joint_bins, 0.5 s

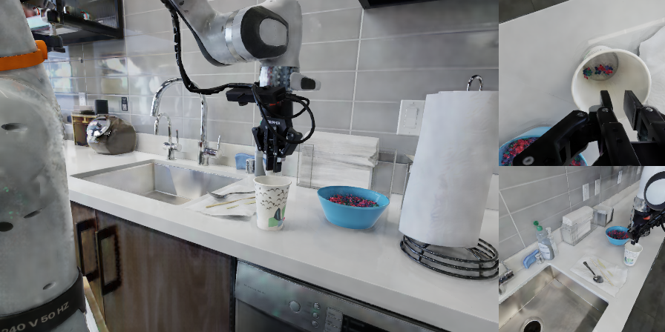R joints -8 -12 13 -138 5 127 -3, 465 45 149, 0 1 -100, -7 100 1, 20. Camera 6 -419 294, 62 75 -22, 77 -63 3

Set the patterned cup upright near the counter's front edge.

128 128 128 128 128 128 128 55
